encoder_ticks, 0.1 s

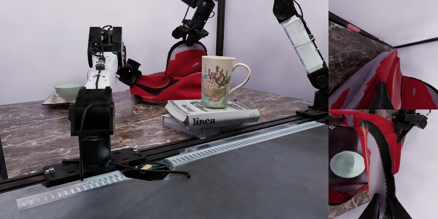R joints 36 121 127 -64 10 -77, 455 -142 222, 52 14 -84, 81 24 54, 17. L joints -27 159 138 -4 32 -57, 599 0 86, 45 -82 -36, -12 -46 88, 0. Camera -552 563 269, 83 -49 -25, -51 -86 -1
2457,3422,3489,1321,2161,1174,17,1739,3860,3622,2003,2409,1400,0

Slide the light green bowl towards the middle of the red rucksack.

2456,3358,3384,1361,2134,1149,15,1735,3860,3616,1992,2397,1403,0
